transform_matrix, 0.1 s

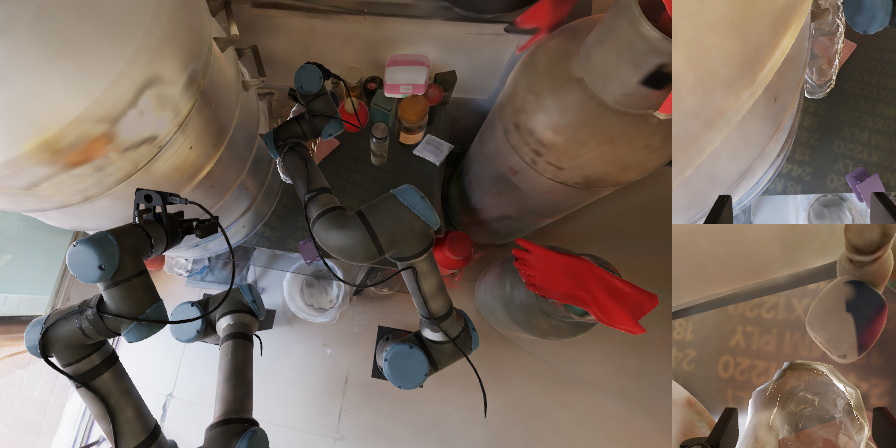R 771 111 659, 32 20 -92, -14 -96 -26, 87. L 269 234 949, 48 -1 -88, 0 -100 1, 88. Camera 126 -215 1715, 22 15 -96, 17 -98 -11
right matrix: 0.935 -0.142 0.324 0.771 -0.215 -0.955 0.202 0.111 0.281 -0.259 -0.924 0.659; gripper: 0.087
left matrix: 0.875 -0.005 0.484 0.269 0.001 -1.000 -0.011 0.234 0.484 0.010 -0.875 0.949; gripper: 0.088

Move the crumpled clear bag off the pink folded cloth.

right matrix: 0.936 -0.142 0.323 0.776 -0.216 -0.955 0.204 0.113 0.280 -0.261 -0.924 0.650
